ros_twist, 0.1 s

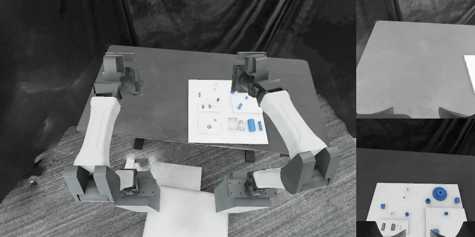R 375 -188 208, 77 2 -64, 2 -100 -1, 38. L 342 248 229, 75 -1 -66, -2 -100 -1, 74. Camera -131 50 871, 47 1 -88, 1 -100 -1

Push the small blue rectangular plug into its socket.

right_twist: {linear: {x: 0.073, y: 0.117, z: -0.061}, angular: {x: 0.04, y: -0.01, z: -0.01}}
right_gripper: {position: 0.032}
left_twist: {linear: {x: 0.000, y: 0.000, z: 0.000}, angular: {x: 0.00, y: 0.00, z: 0.00}}
left_gripper: {position: 0.074}
